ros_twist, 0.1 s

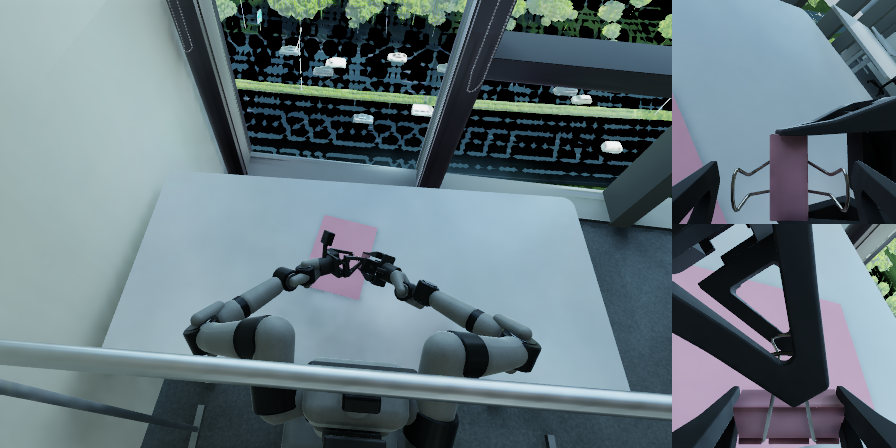R 452 -24 115, 53 73 -44, 82 -30 49, 50. L 456 5 129, 45 -86 -23, -58 -48 66, 70. Camera -108 45 1259, 52 2 -85, 8 -100 2

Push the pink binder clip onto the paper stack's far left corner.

right_twist: {linear: {x: 0.006, y: 0.001, z: 0.010}, angular: {x: 0.00, y: 0.00, z: 0.00}}
right_gripper: {position: 0.039}
left_twist: {linear: {x: 0.000, y: 0.000, z: 0.000}, angular: {x: -0.01, y: 0.01, z: 0.02}}
left_gripper: {position: 0.045}
